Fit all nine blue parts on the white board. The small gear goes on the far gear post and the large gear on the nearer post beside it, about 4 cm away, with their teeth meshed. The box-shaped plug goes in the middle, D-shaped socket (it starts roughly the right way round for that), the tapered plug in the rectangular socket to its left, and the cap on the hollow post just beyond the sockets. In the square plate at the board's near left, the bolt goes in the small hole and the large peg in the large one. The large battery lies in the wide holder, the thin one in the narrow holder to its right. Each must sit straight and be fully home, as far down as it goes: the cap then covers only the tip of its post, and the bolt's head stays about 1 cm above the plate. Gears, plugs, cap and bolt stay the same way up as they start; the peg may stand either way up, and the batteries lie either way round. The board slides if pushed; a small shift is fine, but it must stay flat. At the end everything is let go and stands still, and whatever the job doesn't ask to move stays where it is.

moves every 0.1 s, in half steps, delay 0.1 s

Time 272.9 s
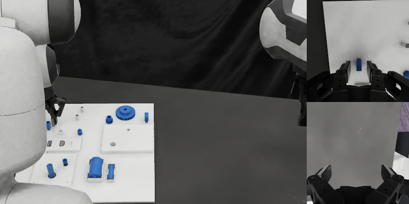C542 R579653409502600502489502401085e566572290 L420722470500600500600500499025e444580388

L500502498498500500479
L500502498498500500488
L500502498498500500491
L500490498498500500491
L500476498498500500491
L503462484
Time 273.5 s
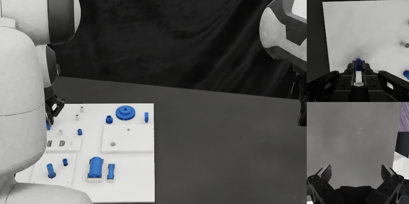C542 R579653409502600502489502401085e566572290 L420722470500600500600500499009e444580387

L506448468
L511454439494498500491
L512464423494498500491
L514478419494496500491
L512488425494494500491
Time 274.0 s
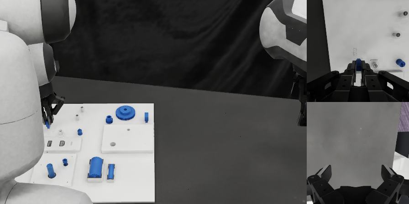C542 R579653409502600502489502401085e566572290 L422716464502600500600498498009e444576381

L511494437494494502491
L508498450496494504491
L504498462498496504491
L503498472498496504491
L499502480500496504491
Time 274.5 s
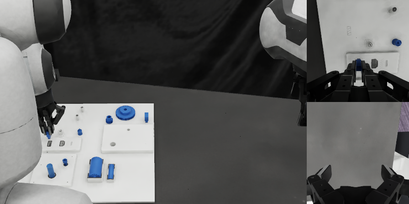C542 R579653409502600502489502401085e566572290 L424716454504600497600496499009e443572375

L497506486500496506491
L497510488500496506491
L498512490500496506491
L498508494500496506491
L496506498500496506491
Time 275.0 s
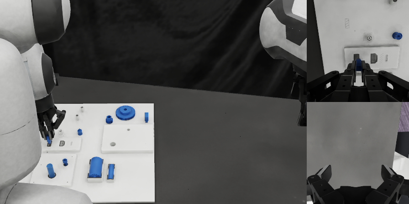C542 R579653409502600502489502401085e566572290 L425717451504600496600496499009e443572374

L496502502500496506491
L494502504502496504491
L494502504502496506491
L494502504502496504491
L496502502
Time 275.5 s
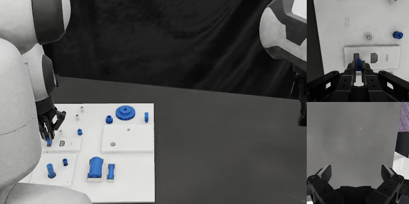C542 R579653409502600502489502401085e566572290 L425717451503600497600497499009e443572374

hold
hold
hold
hold
hold
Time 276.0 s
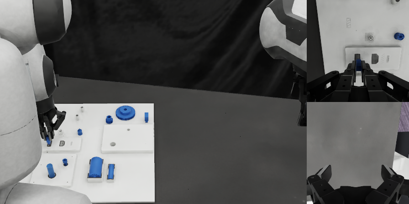C542 R579653409502600502489502401085e566572290 L425717451502600497600498501009e444572374

L498508502
L498514502
L496516504
L498514504
L498510504
L500506504
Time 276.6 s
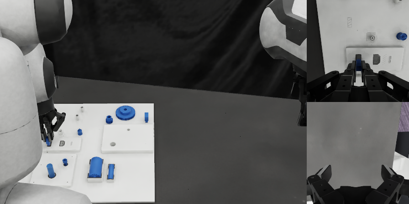C542 R579653409502600502489502401085e566572290 L424719451502600497600499501009e444572375

L500504506
L500504506
L500504506
L500504506
L500502506
L502502506
L502500506
L502500504
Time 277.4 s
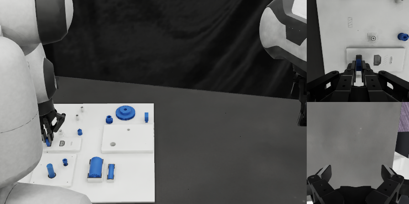C542 R579653409502600502489502401085e566572290 L424719451501600497600499501009e444573376

hold
hold
hold
hold
L498502498
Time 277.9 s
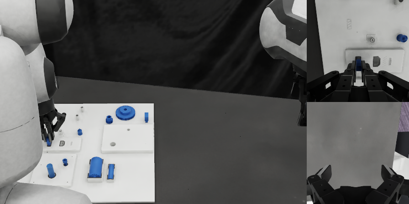C542 R579653409502600502489502401085e566572290 L424719451502600497600498501009e444573376

hold
L500504498
L500506498
L500506500
L500508500
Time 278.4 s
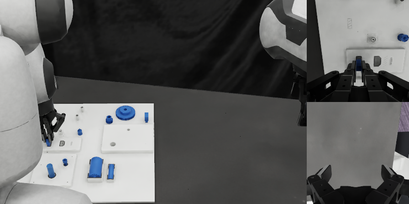C542 R579653409502600502489502401085e566572290 L424720451502600497600498501009e444573377

L500508502
L500508502
L500508504
L498508504
L498508504
L498508504
L496508504
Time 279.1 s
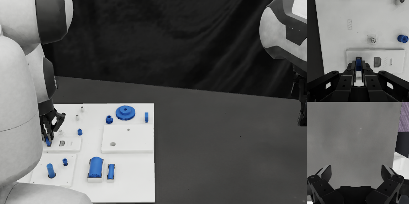C542 R579653409502600502489502401085e566572290 L424720452502600497600498501009e444573377

L496506504
L498506504500500502491
L498508502502500504491
L500510500506500506491
L502512496508498508491
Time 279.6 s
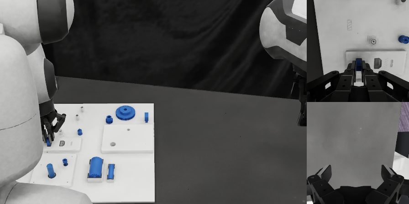C542 R579653409502600502489502401085e566572290 L424721452502600497600498500009e444574378

L502510496508498506491
L502510498506498506491
L500506498504498504491
L500506498
L500506498
